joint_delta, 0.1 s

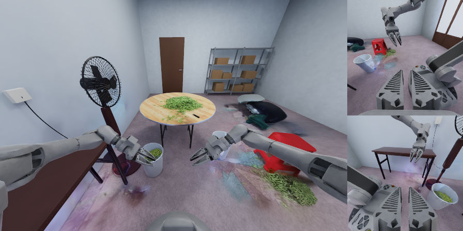R joints -12 -57 -56 -79 32 12 78, 424 -91 86, -20 82 -54, 97 24 0, 27. L joints -6 64 86 -69 -47 -28 -78, 423 164 86, -19 -82 -55, -98 22 0, 28. Base. Camera 49 26 645, 86 1 -51, 0 -100 -1

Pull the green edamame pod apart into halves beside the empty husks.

R500500500500500500500501 L500500500500500500500501 B510499499
